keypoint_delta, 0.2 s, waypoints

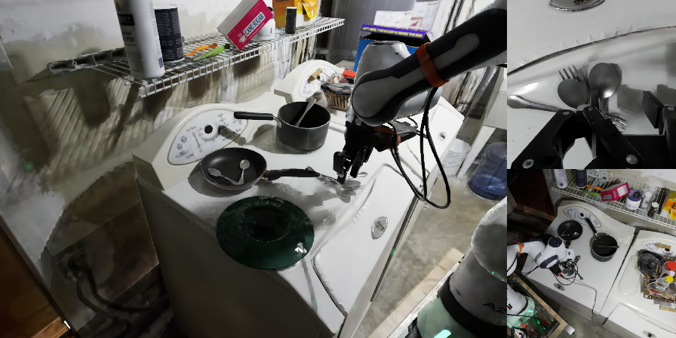R 265 480 637, -2 100 -3, -80 -3 -60, 51. Camera 548, 1 58 81, 100 -2 0

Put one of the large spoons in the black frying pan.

R508510499502498505510503509
